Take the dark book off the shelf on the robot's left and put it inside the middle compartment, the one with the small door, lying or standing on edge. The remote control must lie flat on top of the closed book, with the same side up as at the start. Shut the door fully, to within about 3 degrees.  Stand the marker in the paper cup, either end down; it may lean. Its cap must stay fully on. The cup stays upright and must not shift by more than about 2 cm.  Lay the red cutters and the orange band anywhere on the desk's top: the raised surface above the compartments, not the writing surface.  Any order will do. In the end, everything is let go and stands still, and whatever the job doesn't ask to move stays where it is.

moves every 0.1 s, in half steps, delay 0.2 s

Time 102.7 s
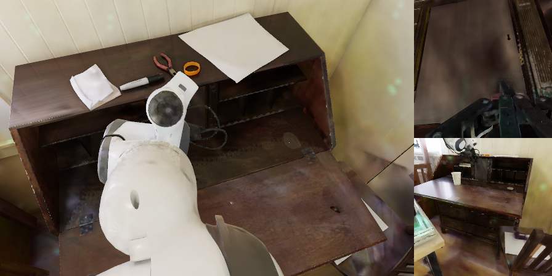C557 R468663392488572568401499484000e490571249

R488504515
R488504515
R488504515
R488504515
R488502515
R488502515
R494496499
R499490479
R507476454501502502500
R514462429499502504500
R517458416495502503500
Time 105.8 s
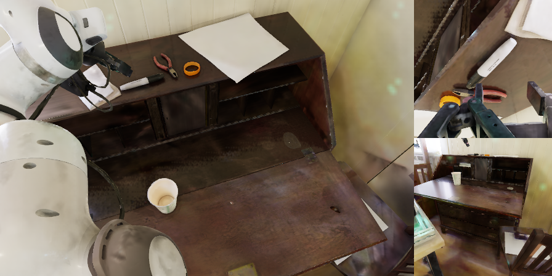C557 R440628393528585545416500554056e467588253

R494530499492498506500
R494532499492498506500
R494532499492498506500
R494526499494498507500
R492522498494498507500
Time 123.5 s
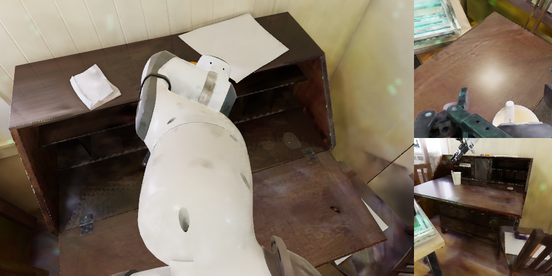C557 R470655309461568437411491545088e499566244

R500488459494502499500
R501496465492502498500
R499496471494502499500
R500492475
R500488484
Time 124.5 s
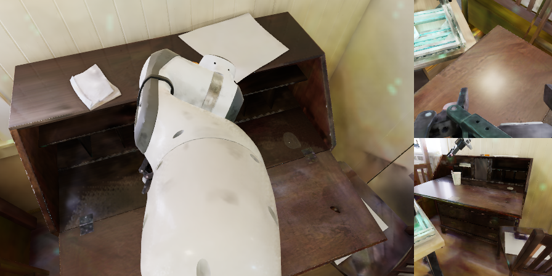C557 R471651302460567437412492547088e501561236

R499506504
R499504504
R499504504
R499504504
R499504504
R499504504
R499504504
R499502504
R501500504
R501500504
R500498506
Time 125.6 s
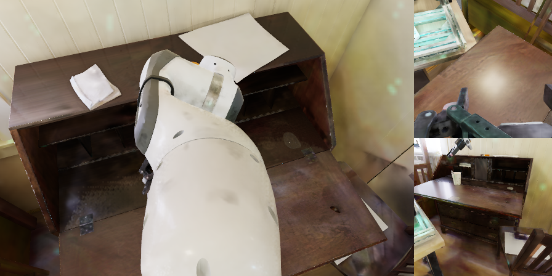C557 R471651301461566436412493547088e501561236

R501498504
R499500504
hold
hold
hold
hold
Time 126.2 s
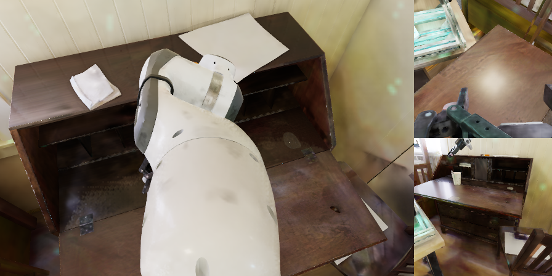C557 R471651302461567437412493547088e501561236

hold
hold
hold
hold
hold
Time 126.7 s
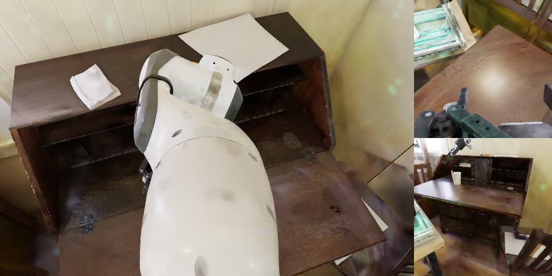C557 R471651302461567436412493547088e501561237

hold
hold
hold
hold
hold
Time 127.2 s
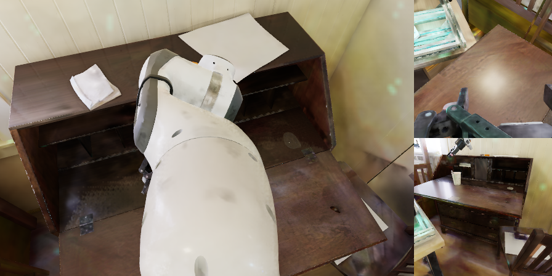C557 R471651302461567436412493547088e501561237

done
